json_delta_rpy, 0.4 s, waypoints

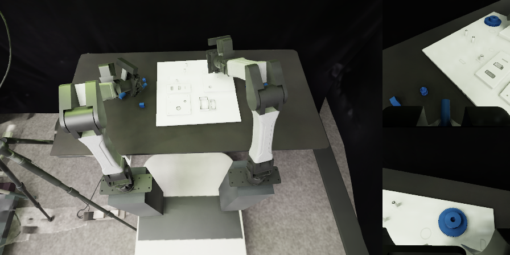R 526 -148 60, 78 16 -60, 19 -98 -1, 48. L 436 213 46, 65 -53 -54, -64 -77 -2, 11. Camera -192 2 830, 46 -2 -89, -6 -100 -1

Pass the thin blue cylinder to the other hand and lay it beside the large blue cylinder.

{"right": {"position": {"x": 4.9, "y": -9.7, "z": -3.2}, "rotation": {"roll": -0.3, "pitch": 0.7, "yaw": -5.2}, "grip": 0.64}, "left": {"position": {"x": -5.4, "y": 3.9, "z": -29.1}, "rotation": {"roll": -0.6, "pitch": 1.8, "yaw": 0.5}, "grip": 0.00}}
